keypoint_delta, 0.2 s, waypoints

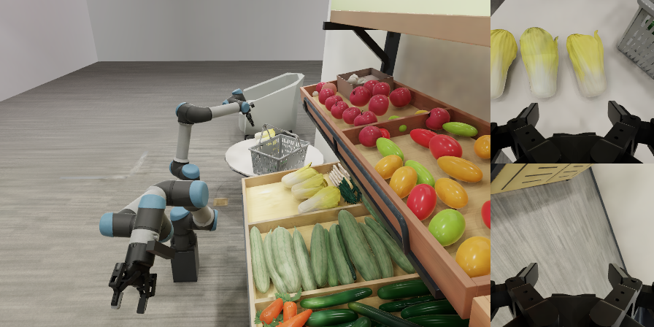R -291 679 558, -6 55 -83, -40 -78 -48, 85. L 61 857 2466, 44 90 -3, 5 -6 -100, 85. Camera 1091, 0 44 90, 100 0 0

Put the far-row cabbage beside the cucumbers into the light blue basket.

R500500500501499500501499500 L454404523490518520503486529
